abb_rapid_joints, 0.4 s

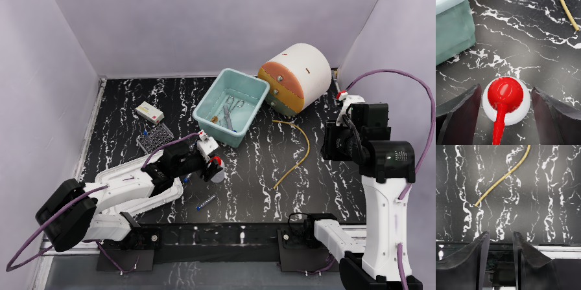R joints 1 55 86 -80 -1 1, 177 -298 315, 66 1 -75, 1 -100 -1, 27. L joints -45 74 31 19 14 6, 233 14 131, 46 -81 -37, -87 -49 0, 54. Camera -179 -1 949, 50 1 -86, 0 -100 -1
T_ROB_R: MoveAbsJ [0.6,54.6,85.6,-80.5,-1.1,0.9], vmax, fine, tool0;
T_ROB_R: g_MoveTo 26.5;
T_ROB_L: MoveAbsJ [-44.6,73.5,30.6,19.4,14.4,6.2], vmax, fine, tool0;
T_ROB_L: g_MoveTo 53.9;

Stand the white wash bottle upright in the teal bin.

T_ROB_R: g_MoveTo 26.8;
T_ROB_L: MoveAbsJ [-44.6,74.3,29.8,22.1,14.5,5.5], vmax, fine, tool0;
T_ROB_L: g_MoveTo 54.1;
